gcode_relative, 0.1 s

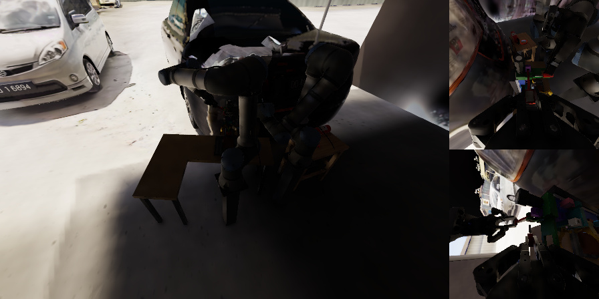R 355 149 844, 75 53 -41, -17 -43 -88, 13. L 445 191 869, -26 -66 -71, -92 38 -1, 23. Camera -509 482 1448, 66 -24 -71, -35 -94 0

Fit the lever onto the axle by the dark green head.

T1 G91 G1 X0.0 Y0.0 Z0.0 A0.0 B0.0 C0.0 S0.0
T2 G91 G1 X-0.2 Y-0.7 Z0.4 A0.0 B0.0 C0.0 S0.4
